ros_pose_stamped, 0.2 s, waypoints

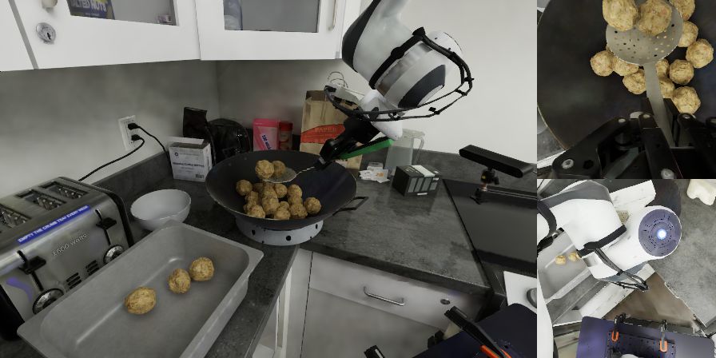R 533 -28 223, 45 39 -80, 36 -90 -23, 17. Camera 47 362 492, 80 -39 -46, -44 -90 1
pose: {position: {x: 0.5334, y: -0.0276, z: 0.2233}, orientation: {x: -0.938, y: -0.145, z: -0.268, w: 0.167}}
gripper: {position: 0.0171}

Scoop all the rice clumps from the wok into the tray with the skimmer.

pose: {position: {x: 0.5325, y: -0.0260, z: 0.2239}, orientation: {x: -0.937, y: -0.148, z: -0.268, w: 0.170}}
gripper: {position: 0.0000}
